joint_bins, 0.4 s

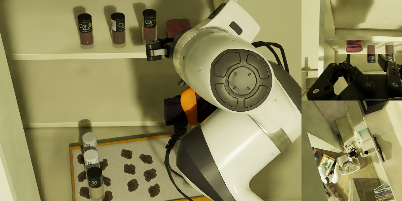R joints -2 65 112 -82 -103 123 38, 669 -458 1051, 77 -50 -41, 55 84 1, 63. Camera 169 65 1504, 57 -52 -63, -68 -74 -1

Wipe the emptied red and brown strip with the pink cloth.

131 128 126 133 127 128 126 198
